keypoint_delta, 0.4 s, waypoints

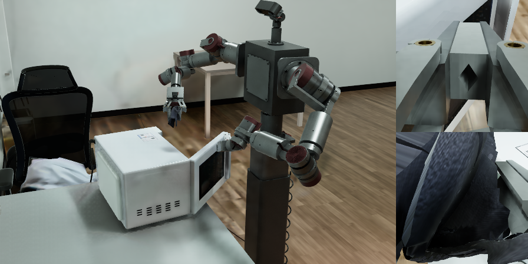R -110 657 1999, 0 42 -91, -100 0 0, 37. L 107 737 1817, -11 42 90, 99 0 12, 0. Camera 977, 0 34 94, 100 0 0

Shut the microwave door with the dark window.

R500500500464500500537500500 L487507511486500498486500495
